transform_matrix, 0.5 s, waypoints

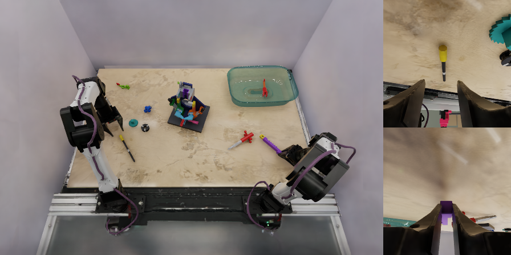R 213 -405 36, 18 18 -97, -68 73 0, 16. L 317 361 67, -21 -13 -97, 54 -84 0, 47. Camera -155 12 954, 48 0 -87, 0 -100 0
right matrix: -0.708 -0.681 0.184 0.213 -0.658 0.732 0.178 -0.405 -0.256 0.005 -0.967 0.036; gripper: 0.016
left matrix: 0.812 0.545 -0.211 0.317 0.529 -0.839 -0.131 0.361 -0.248 -0.005 -0.969 0.067; gripper: 0.047

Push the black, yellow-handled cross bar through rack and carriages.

right gripper: 0.000
left matrix: 0.816 0.542 -0.203 0.315 0.526 -0.841 -0.130 0.357 -0.241 -0.001 -0.971 0.032; gripper: 0.036
